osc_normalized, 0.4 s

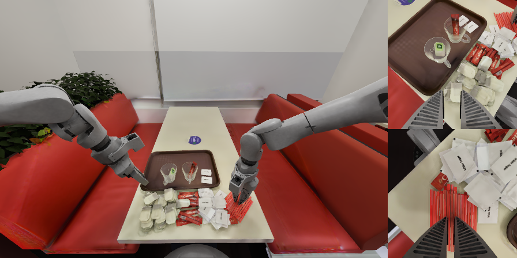R 282 -179 33, 0 0 -100, 67 74 0, 11. L 294 235 156, 24 -28 -93, -76 -65 0, 33. Base. Camera -115 25 637, 87 0 -50, 0 -100 1

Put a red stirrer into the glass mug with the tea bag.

[-0.009, 0.008, -0.043, 0.001, 0.003, 0.004, 0.79, 0.000, 0.000, 0.000, 0.000, 0.000, 0.000, 0.45, 0.000, 0.000, 0.000]
